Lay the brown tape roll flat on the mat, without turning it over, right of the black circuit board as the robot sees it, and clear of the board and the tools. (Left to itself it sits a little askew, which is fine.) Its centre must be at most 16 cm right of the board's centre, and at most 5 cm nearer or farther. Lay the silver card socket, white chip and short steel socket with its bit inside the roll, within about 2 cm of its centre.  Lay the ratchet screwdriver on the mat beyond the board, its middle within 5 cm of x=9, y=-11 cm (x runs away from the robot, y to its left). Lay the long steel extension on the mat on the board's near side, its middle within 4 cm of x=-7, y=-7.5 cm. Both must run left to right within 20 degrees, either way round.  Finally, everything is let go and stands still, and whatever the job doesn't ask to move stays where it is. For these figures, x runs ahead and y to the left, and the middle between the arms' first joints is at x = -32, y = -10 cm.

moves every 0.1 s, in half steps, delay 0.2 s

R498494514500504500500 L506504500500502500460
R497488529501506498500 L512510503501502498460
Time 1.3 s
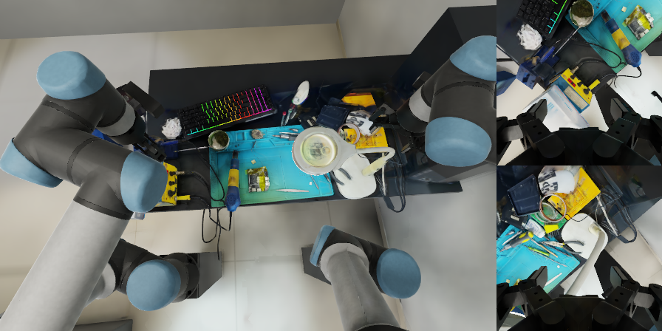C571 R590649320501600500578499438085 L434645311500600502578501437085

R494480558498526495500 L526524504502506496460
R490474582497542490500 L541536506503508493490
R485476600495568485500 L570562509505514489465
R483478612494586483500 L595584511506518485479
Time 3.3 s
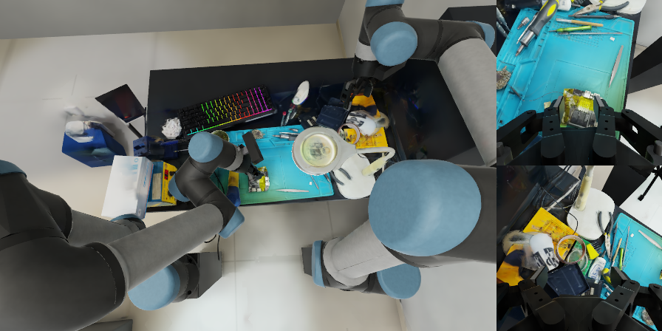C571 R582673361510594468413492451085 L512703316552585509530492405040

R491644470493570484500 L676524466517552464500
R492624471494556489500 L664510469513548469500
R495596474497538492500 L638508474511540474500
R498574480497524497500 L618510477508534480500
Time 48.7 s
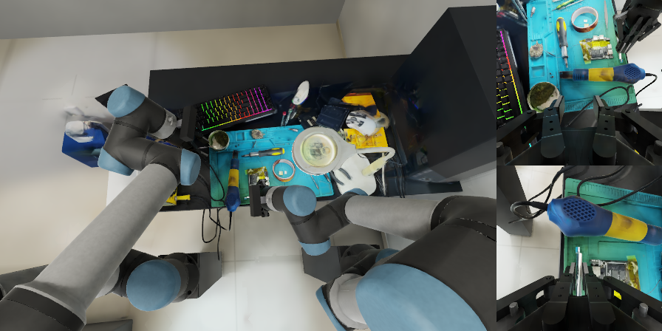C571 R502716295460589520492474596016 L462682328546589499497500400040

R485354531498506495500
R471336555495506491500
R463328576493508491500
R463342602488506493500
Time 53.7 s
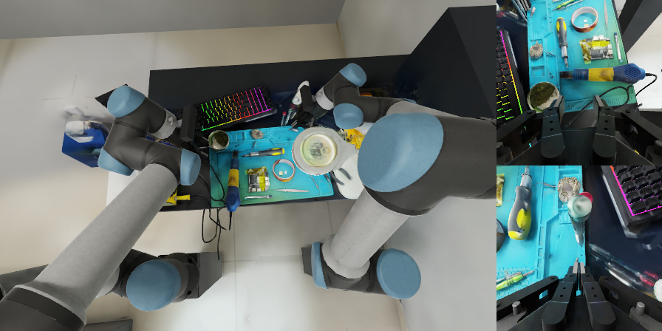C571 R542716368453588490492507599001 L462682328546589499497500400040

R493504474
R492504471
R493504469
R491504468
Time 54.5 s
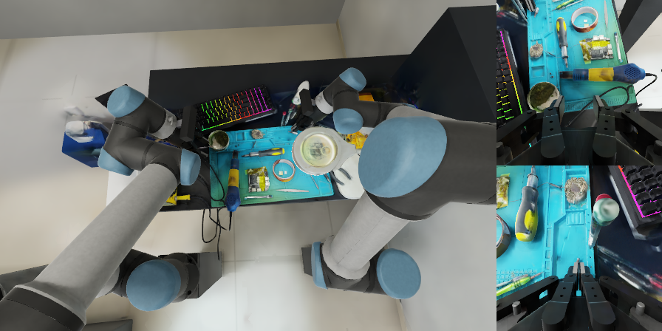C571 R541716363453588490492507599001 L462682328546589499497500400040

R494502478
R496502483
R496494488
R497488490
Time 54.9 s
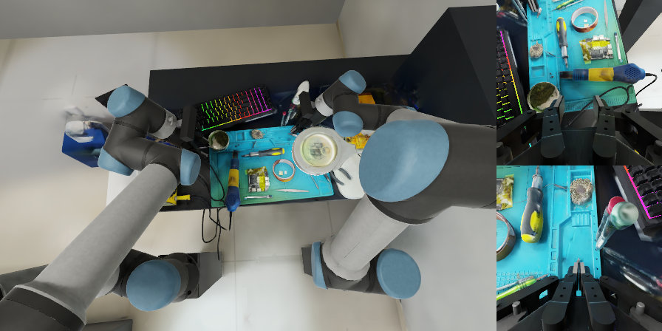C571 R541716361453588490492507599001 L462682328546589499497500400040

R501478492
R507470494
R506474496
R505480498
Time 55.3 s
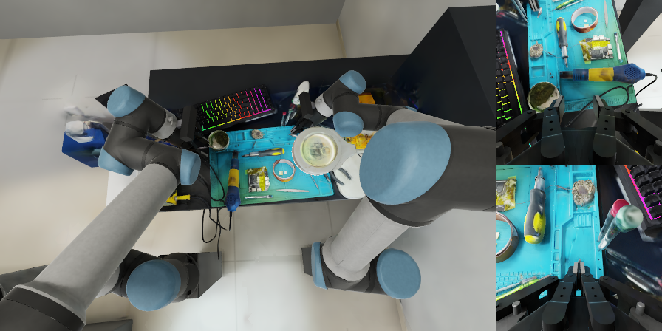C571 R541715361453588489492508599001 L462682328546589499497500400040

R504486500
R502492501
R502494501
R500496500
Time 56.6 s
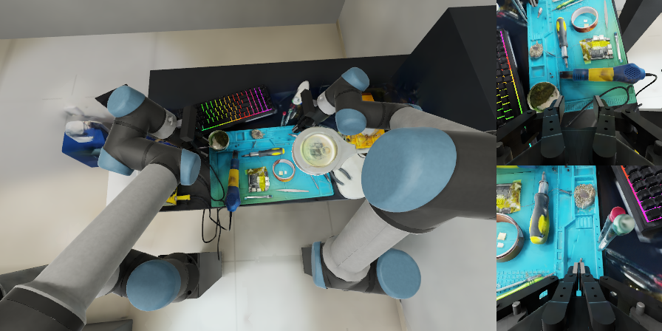C571 R541713360453588489492508599001 L462682328546589499497500400040

R489534495496500500507
R491530496
R493522497
R493516495
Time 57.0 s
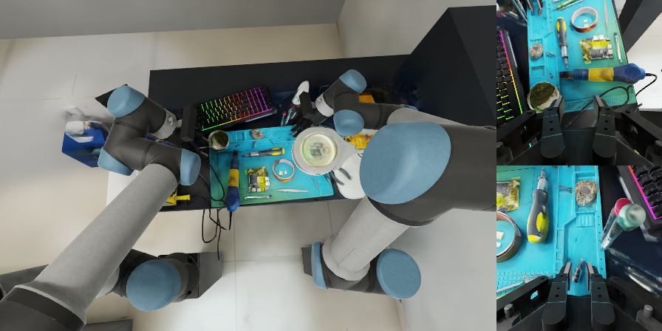C571 R540716360453587487492510599020 L462682328546589499497500400040

R495512496
R496510494
R498508495
R498508495
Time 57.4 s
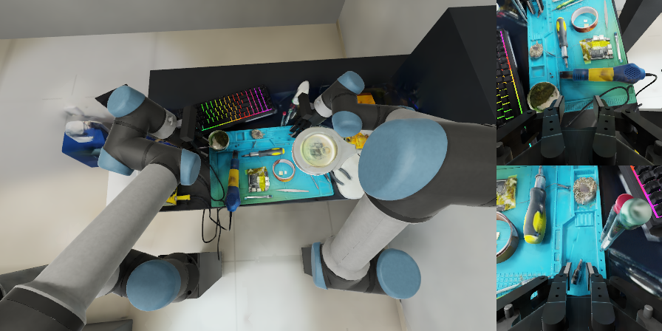C571 R540718360453588487492510599020 L462682328546589499497500400040

R498506495
R499504497
hold
hold
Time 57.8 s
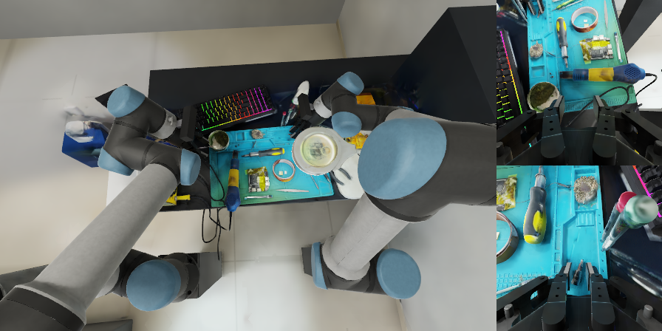C571 R540718360453587487492510599020 L462682328546589499497500400040

hold
hold
R500498500500500500480
R500498500500500500480
R500498500500500500480
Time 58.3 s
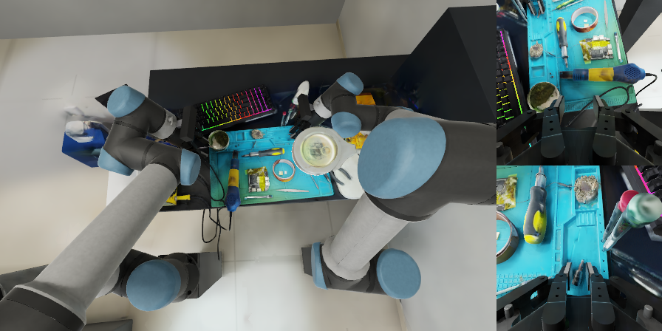C571 R540719360453587487492511599020 L462682328546589499497500400040

hold
R500498500500500500490
R500498500500500500489
R500498500500500500489
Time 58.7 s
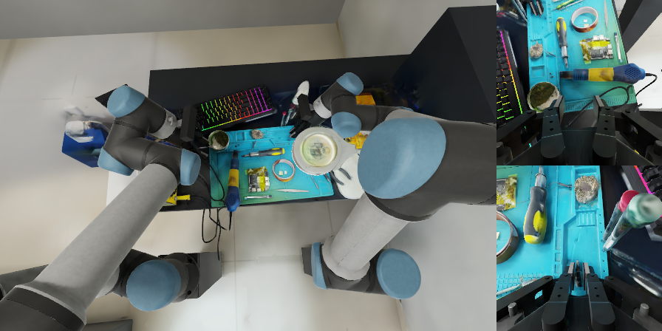C571 R540719359453587487492511599011 L462682328546589499497500400040

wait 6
R506484502
R509468504
R517450507
R520438508
R519448508
R515462506
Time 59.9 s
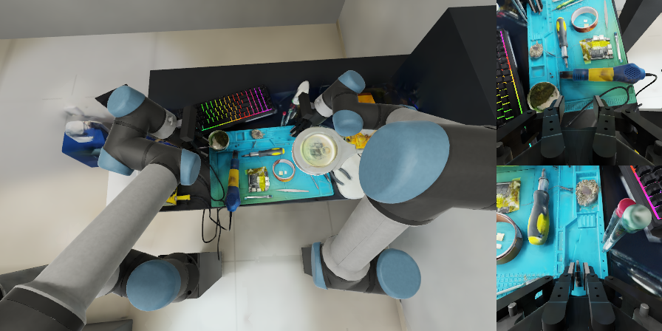C571 R541714360453587486492511599011 L462682328546589499497500400040

R511478505
R507488503
R506494502
R506498502
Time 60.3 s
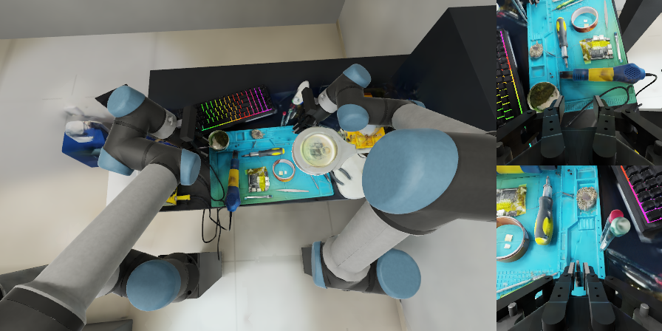C571 R542710360453587486492511599011 L462682328546589499497500400040

hold
hold
hold
hold
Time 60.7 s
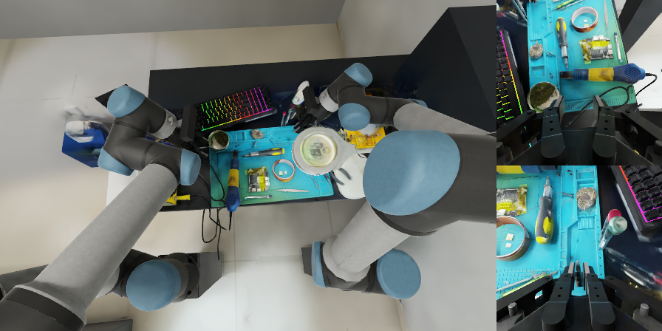C571 R543710360453587487492511599011 L462682328546589499497500400040

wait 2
R500490496499492502490
R500478489500486504490
R498470473499468508490
R495462459498452510490
R489462442497430514490
R484464427495412517490
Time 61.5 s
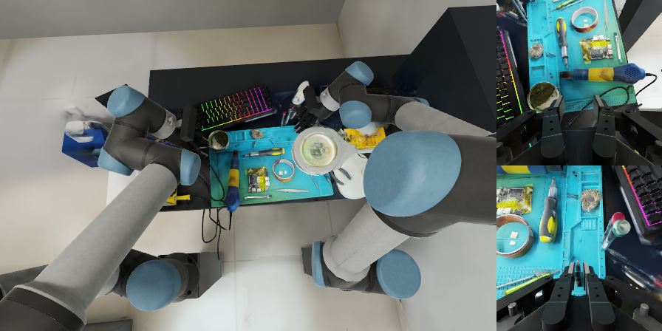C571 R543707358453586483483511598011 L462682328546589499497500400040

R477468419494400519490
R472470415494392521490
R467478415494388521490
R462482418492386520490
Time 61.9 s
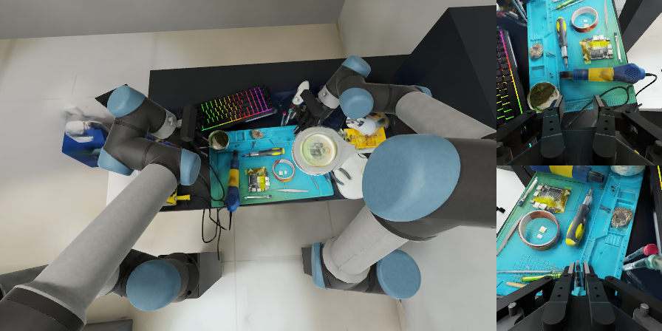C571 R541703350457583464449510585011 L462682328546589499497500400040

R460488423490388520490
R458492427490388520490
R461496432488396519490
R461500437489400517490
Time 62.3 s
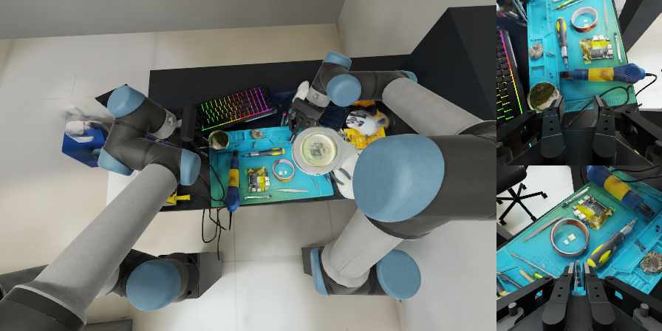C571 R537701341472579445415506552011 L462682328546589499497500400040

R465508443490410515490
R469514444490418513490
R473534444491432511490
R477550441492442510490
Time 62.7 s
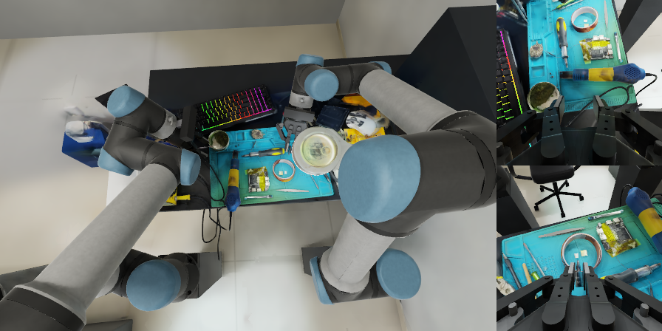C571 R532702333492575434401501514011 L462682328546589499497500400040

R484564444495460507490
R491574447496474505490
R495572453497486503490
R500566459497492501490
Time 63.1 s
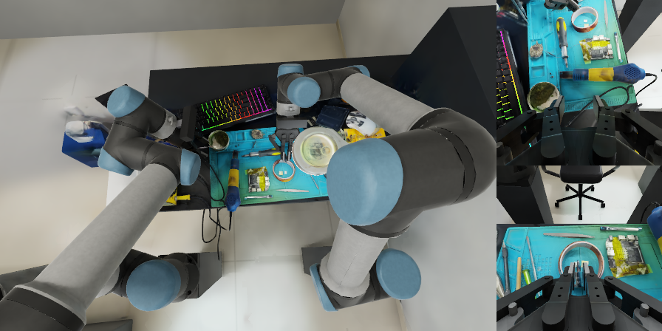C571 R530707327504573432400498492011 L462682328546589499497500400040

R500552468
R500538474
R499526480
R499516487
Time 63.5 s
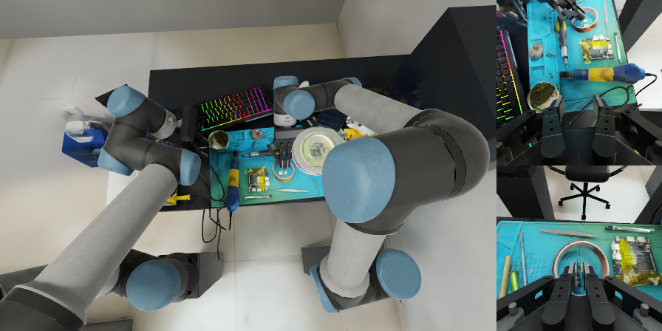C571 R530714323505573432401497489011 L462682328546589499497500400040

R500510489
R499506493
R500504494
R500504494
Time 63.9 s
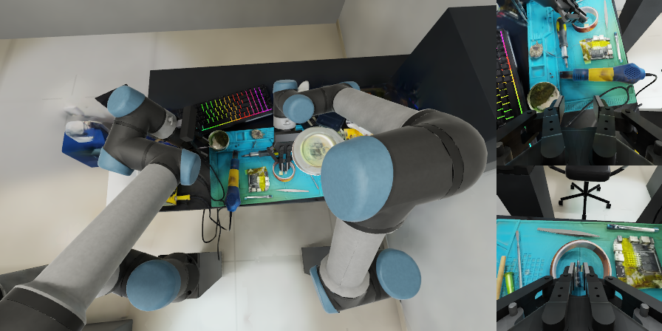C571 R530716322505573432401497489011 L462682328546589499497500400040

R500502494
R500502496
hold
hold
hold
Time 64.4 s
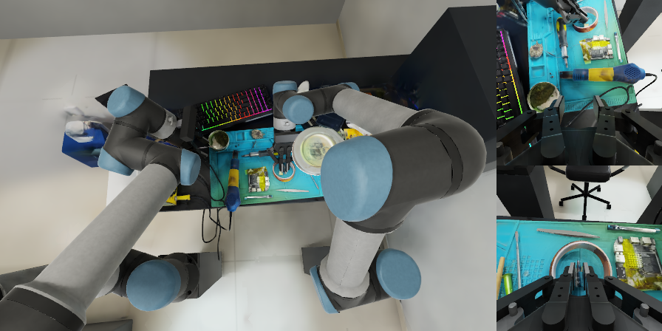C571 R530716322506573431401497489011 L462682328546589499497500400040

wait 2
R500490506500502500514
R500482511500502500508
R498456525500500500508
R498432538502500501508
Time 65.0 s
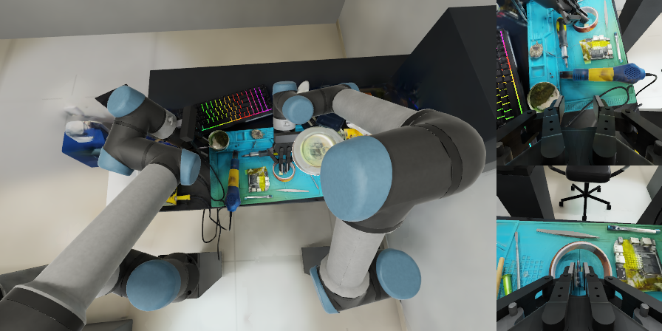C571 R530716321506572431401497489011 L462682328546589499497500400040

R495416550
R493408555
R485424563
R477442568
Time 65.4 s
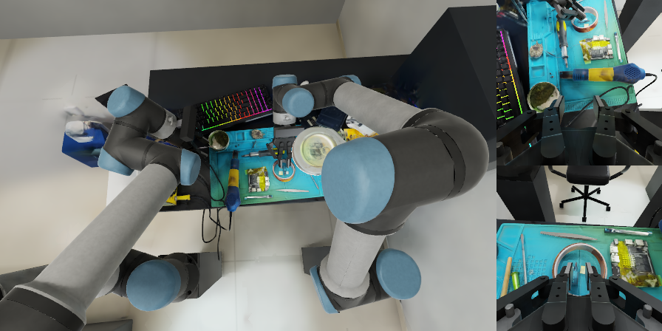C571 R529709325506572431401497488018 L462682328546589499497500400040

R474460563
R475476557
R479486541
R487492527
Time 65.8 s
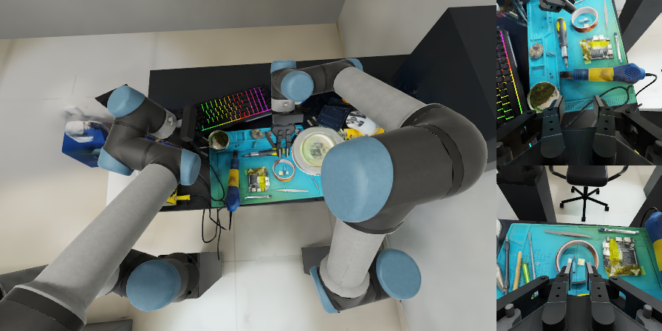C571 R527702333506573431401497488018 L462682328546589499497500400040

R491494516
R494496509
R498498506
R498498506
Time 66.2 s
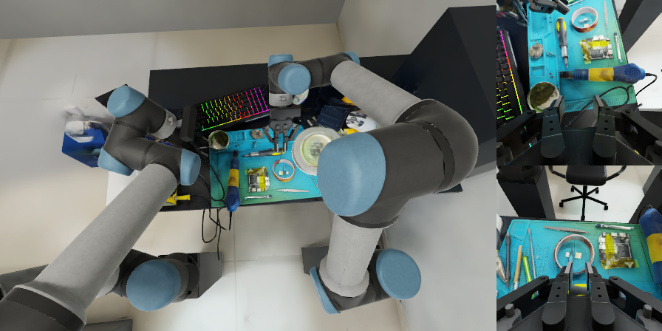C571 R525702335506573431401497488018 L462682328546589499497500400040

R498498504
hold
hold
hold
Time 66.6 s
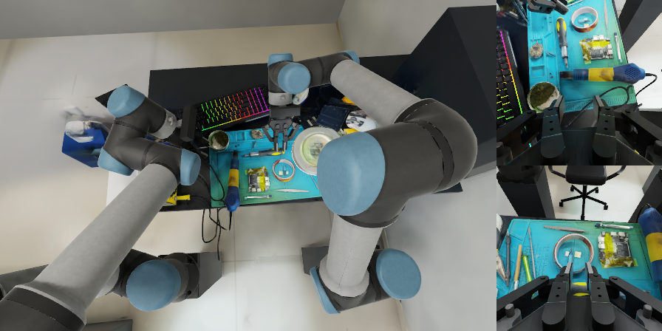C571 R525701336506573432401497489018 L462682328546589499497500400040

hold
hold
hold
hold
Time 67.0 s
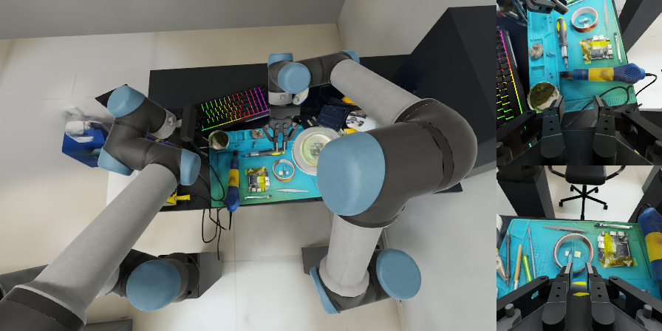C571 R525701336505573432401497489018 L462682328546589499497500400040

hold
hold
hold
hold
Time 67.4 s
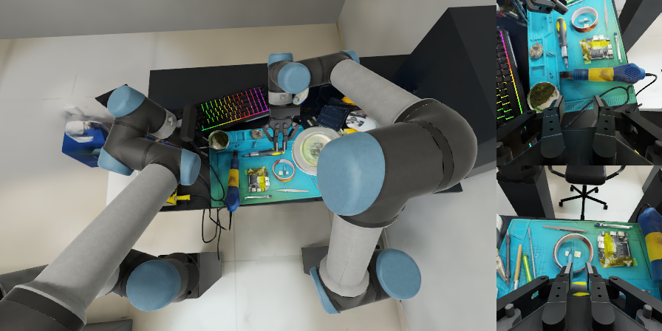C571 R525701336505573432401497489018 L462682328546589499497500400040

hold
hold
hold
hold
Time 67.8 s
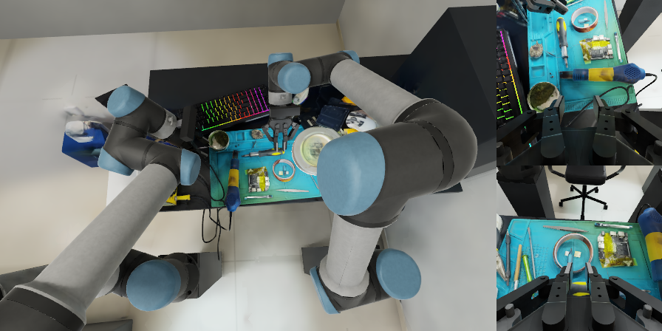C571 R525701336505573432401497489018 L462682328546589499497500400040

done
